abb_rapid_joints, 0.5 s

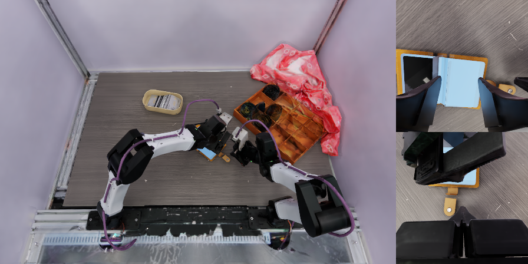R joints 13 72 18 16 -33 -22, 259 -161 38, 52 68 -52, 79 -61 -1, 0. L joints -54 121 84 -18 -11 -12, 315 -81 29, 49 -35 -80, -60 -80 -3, 66. Camera -158 -29 966, 49 1 -87, -1 -100 -2
T_ROB_R: MoveAbsJ [13.4,71.9,17.5,16.3,-32.8,-22.3], vmax, fine, tool0;
T_ROB_R: g_MoveTo 0.0;
T_ROB_L: MoveAbsJ [-53.9,120.6,83.7,-17.6,-11.4,-12.4], vmax, fine, tool0;
T_ROB_L: g_MoveTo 65.9;

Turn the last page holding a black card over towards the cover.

T_ROB_L: MoveAbsJ [-53.6,119.3,80.9,-15.6,-9.0,-10.0], vmax, fine, tool0;
T_ROB_L: g_MoveTo 67.0;
